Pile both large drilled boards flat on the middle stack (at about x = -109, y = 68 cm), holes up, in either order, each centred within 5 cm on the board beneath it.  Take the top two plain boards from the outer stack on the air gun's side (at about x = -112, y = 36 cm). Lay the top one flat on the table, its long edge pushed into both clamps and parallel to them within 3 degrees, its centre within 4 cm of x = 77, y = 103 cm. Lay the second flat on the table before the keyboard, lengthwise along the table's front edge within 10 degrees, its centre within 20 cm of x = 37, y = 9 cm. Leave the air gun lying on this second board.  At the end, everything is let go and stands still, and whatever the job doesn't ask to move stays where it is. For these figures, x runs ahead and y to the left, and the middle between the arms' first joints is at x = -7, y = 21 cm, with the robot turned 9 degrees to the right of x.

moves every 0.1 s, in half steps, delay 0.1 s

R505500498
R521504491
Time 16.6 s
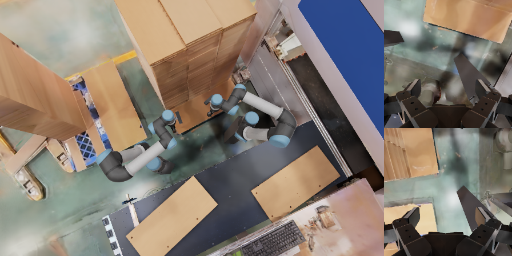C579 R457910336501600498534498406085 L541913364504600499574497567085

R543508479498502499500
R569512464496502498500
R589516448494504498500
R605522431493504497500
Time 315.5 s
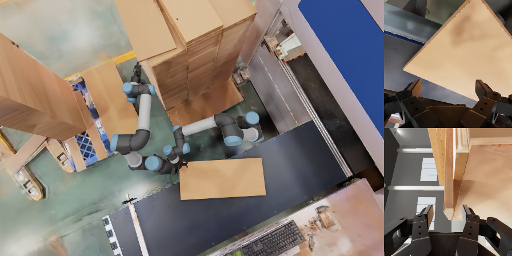C579 R393878453515500599500600500045 L477954245537575445573514567085

L482554475522462542500
L473562467528452553500
L461560458532446559500
L452550449533444561500
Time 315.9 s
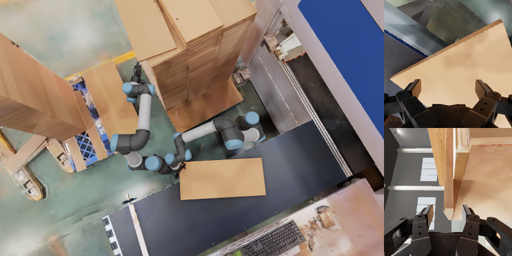C579 R393878453515500599500600500045 L473964240526590465549519585085

L447536445534446564500
L446522443533450561500
L450506442531458556500
L458496445527466548500
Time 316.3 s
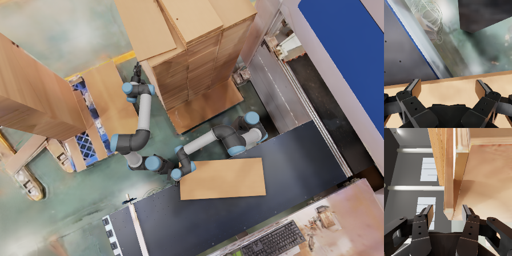C579 R393878453515500599500600500045 L464970231495599489512511599085

L471490455521476539500
L482492471513484525500
L493496486504494510500
L497500497
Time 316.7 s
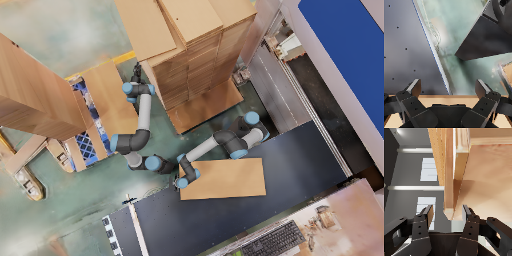C579 R393878453515500599500600500045 L459969223475597499496500600085

hold
hold
hold
R501500507 L502512501
R505500515 L504522502
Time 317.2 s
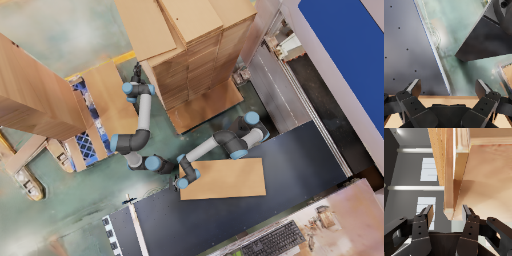C579 R393878453515500599500600500045 L459969223474597499496500600085

R504500521 L506532502
R504504521 L506532500
R504506521 L508532501
R505506519 L508528501
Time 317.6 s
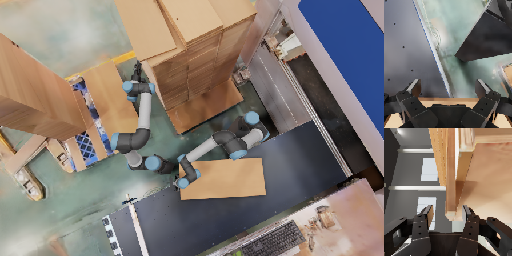C579 R394877456515499599500600501045 L459973223474597498496500600085

R504506521 L508522501
R504506521 L509518499
R503508523 L509514499
R502506520 L509514499
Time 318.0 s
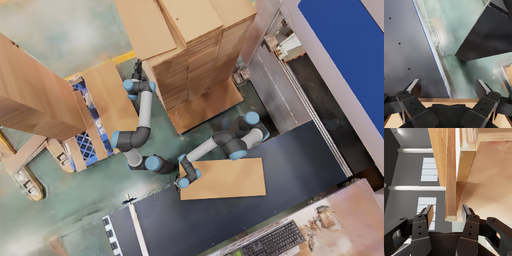C579 R395877459515499599500600501045 L460977223474597498496500600085

R503508519 L509512499
R504508517 L509514499
R502508516 L508510501
R500506515 L506508500
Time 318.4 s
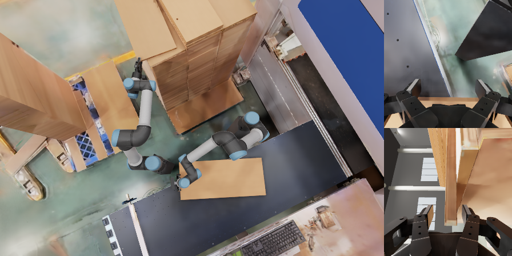C579 R395877462515499599500600501045 L461979223474597498496500600085

R501508513 L506504500
R501508513 L507502499
R502508512 L506502500
R502506512 L505500498
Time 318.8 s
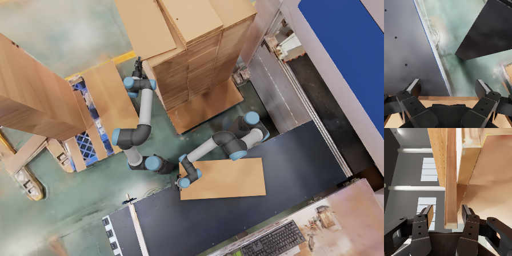C579 R395877464515499599500600501045 L462980224474597499496500600085

R502508512 L504498500
R502508512 L504498500
R500508511 L504496500
R501508509 L503494499
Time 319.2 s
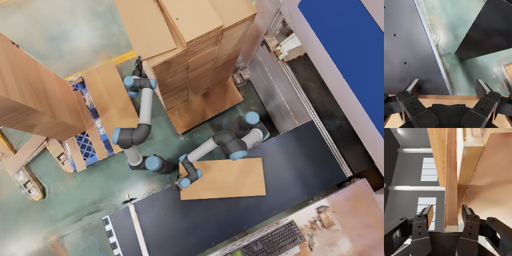C579 R396877465515499599500600501045 L463980224474597499496500600085

R501508509 L503496499
R501508509 L503496499
R501508509 L504496500
R501508509 L504496500
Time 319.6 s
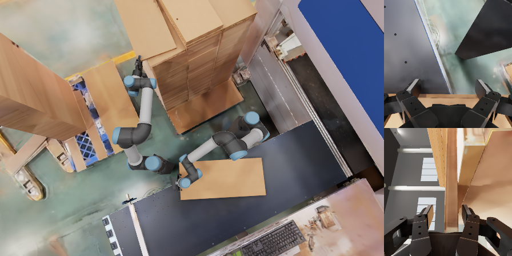C579 R396877466515499599500600501045 L463980223474597499496500600085

R501508509
R500508511
R500508511 L502498501
R501508509
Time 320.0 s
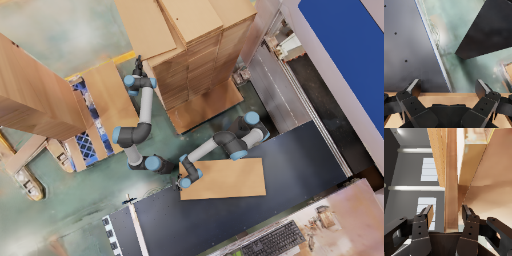C579 R396877467515499599500600501045 L464980224474597499496500600085

R500508506497500501460
R500508504497500501460
R500508504498500499460
R501504503500500500471
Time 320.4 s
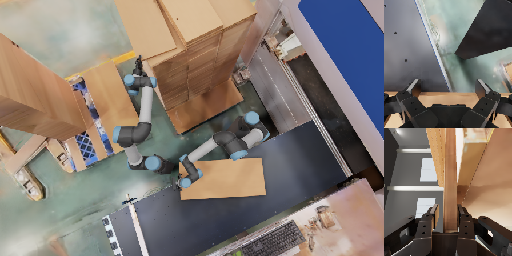C579 R396877468515500599500600500029 L464980224474597499496500600085

R499498502500500500483
R500496500502500501482
R500496500502500501482
R500496500
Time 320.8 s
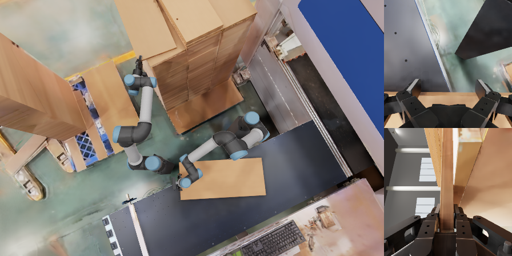C579 R396879468515500599500600500018 L464980224474597499496500600085

R500496500
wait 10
R503496493 L510500498
R508496486501498498490 L517500496
R512496477 L526500496501498498500
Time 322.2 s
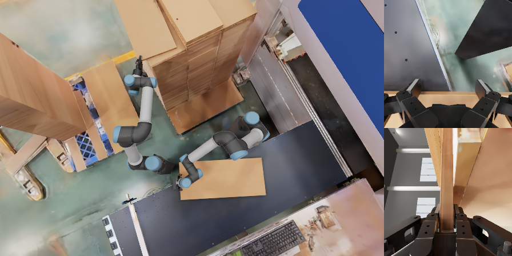C579 R396878467515500599500600500018 L465980223474597499496500600085

R516496472 L531502493
R515496469500498500490 L535502493
R518496468 L536502491
R516498468 L538502492
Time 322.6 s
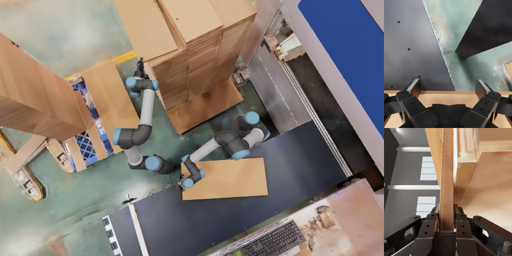C579 R398878464514500599500600500018 L469979223474597499495500600085

R516496468500498500490 L538504492501498498500
R513496473 L533504494
R515496474 L531504493502498496500
R516498472500498500490 L534504492500498496500
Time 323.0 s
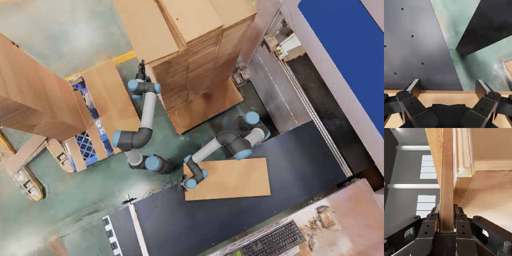C579 R401878458512500599500600500018 L475979222475597499495500600085

R518498468 L538506492500496496500
R518496468 L538506492500496496500
R518498468500498500490 L540506493
R518498468 L541506491500498494500
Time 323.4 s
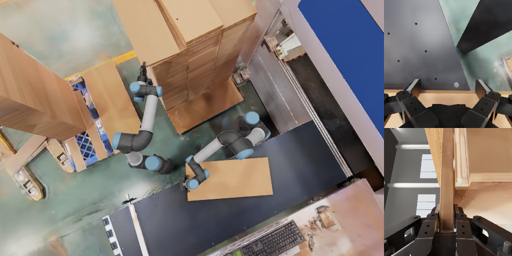C579 R405878454511500599500600500018 L480979221476597498493500600085

R518498468500496500490 L541506491500498494500
R517496470 L538506492500498494500
R519498469 L537506494
R519498469 L539506495502498496500
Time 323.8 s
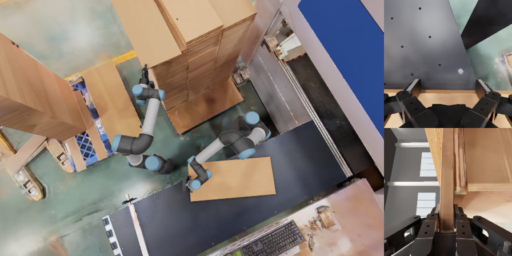C579 R408878449509500600499600500018 L486979220478598498492500600085

R519498469501498498490 L540506493502498494500
R519498471 L540506493500498494500
R519498471500496500490 L540506493500498494500
R519498469 L540506493
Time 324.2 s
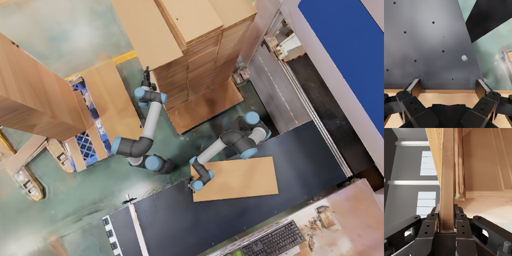C579 R411878444508500600500600500018 L492979219481598499492500600085

R519498469 L540506493500498494500
R517500470 L537506494
R519500471500498500490 L539506495500498494500
R519500471 L539506495
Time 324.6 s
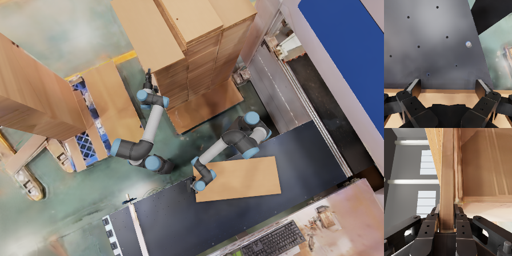C579 R415878439507500600499600500018 L498979218483598498491500600085

R519500469501496498490 L540506493502496496500
R519500471 L540504493502496496500
R519500469 L540504493500498494500
R519500471500498500490 L541506495500498494500
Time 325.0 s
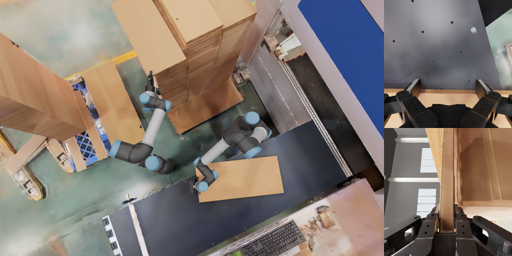C579 R418878434505500600500600500018 L504979217484599499489500599085

R519500469 L539506495
R521500472 L539506495502498496500
R519500471498498499490 L539504495500498494500
R520500474 L538504497500498494500
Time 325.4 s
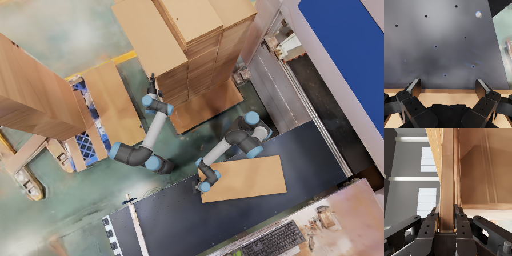C579 R422878429504500600500600500018 L509980216486599499489500599085

R519502471500496500490 L538504497500498494500
R519502471 L539506495
R519502469 L541506495502498496500
R521500472 L541504495502498496500
